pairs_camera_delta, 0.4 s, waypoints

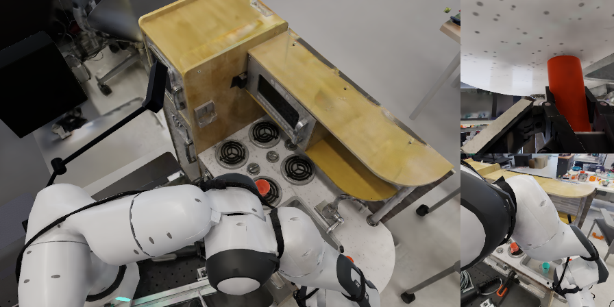R 370 357 1081, 45 -28 85, -83 -49 28, 32. Camera 1152, 0 -50 -86

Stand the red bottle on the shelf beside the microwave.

position x=-2 y=-3 z=-1 grip=-32
